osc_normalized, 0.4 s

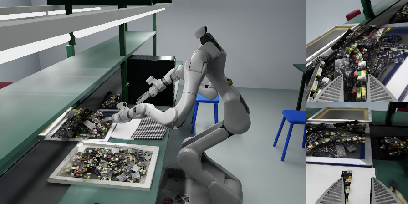R 483 -194 116, 76 20 -62, 26 -97 0, 53. L 631 85 45, 85 -27 -44, -46 -80 -39, 45. Base. Camera -160 1709 841, 25 -90 -34, -96 -27 0

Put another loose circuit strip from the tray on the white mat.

[0.000, 0.000, 0.000, 0.000, 0.000, 0.000, 0.10, 0.007, -0.001, -0.002, -0.081, 0.056, -0.017, 0.34, 0.001, 0.001, 0.001]
